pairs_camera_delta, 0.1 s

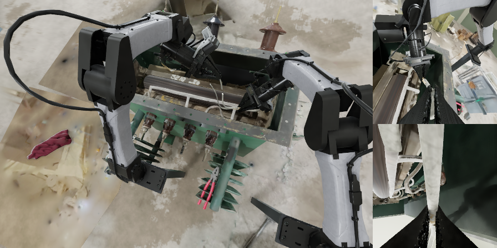R 213 -60 673, -62 47 63, 20 87 -46, 10. L 101 -156 552, 86 49 10, -33 71 -63, 7. Camera 1461, -16 -29 -94

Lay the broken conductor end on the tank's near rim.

R: position x=+3 y=-3 z=-4 rotation rx=+0.2 ry=+0.3 rz=+0.5 grip=-10 | L: position x=-6 y=-1 z=-9 rotation rx=-2.4 ry=+0.4 rz=-0.2 grip=-7
